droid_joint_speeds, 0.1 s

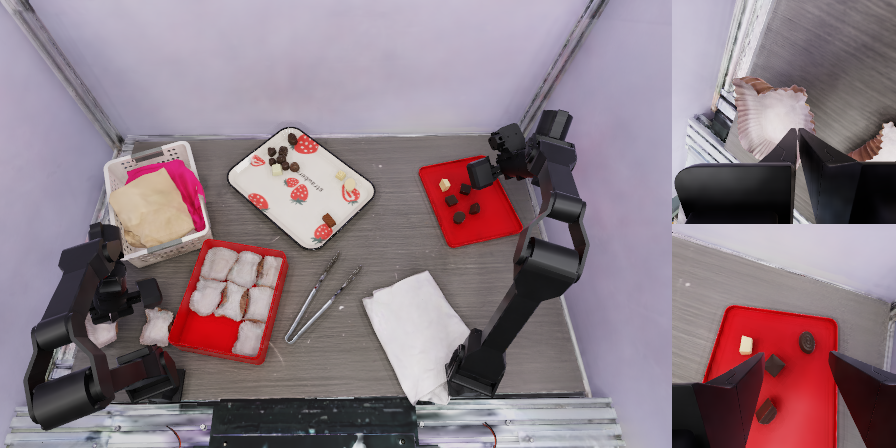R joints -22 112 85 -31 -24 -37, 473 -423 132, 60 20 -78, 36 -93 4, 50. L joints 21 72 40 -62 -25 -9, 126 430 65, -21 37 -91, 44 -79 -42, 1. Camera -115 -48 920, 48 0 -88, -1 -100 0

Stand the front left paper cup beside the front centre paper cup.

[0.00, 0.00, 0.00, 0.00, 0.00, 0.00, 0.42, 0.02, 0.17, -0.17, 0.34, 0.01, -0.05, 0.81]
